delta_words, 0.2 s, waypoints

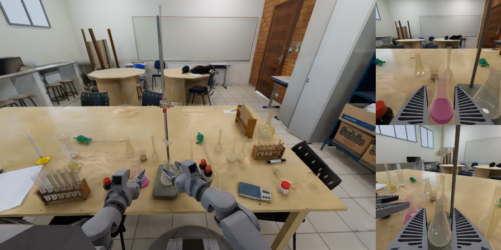R -81 530 527, -57 28 77, 81 0 59, 61. L -243 553 515, -3 32 95, 100 1 3, 64. Base. Camera 675, 0 49 87, 100 0 0

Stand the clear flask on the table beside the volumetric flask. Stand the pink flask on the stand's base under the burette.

R left 12 down 7 away 16 tipaway 0 close 6 L down 10 away 19 tipaway 0 close 5 B500500500
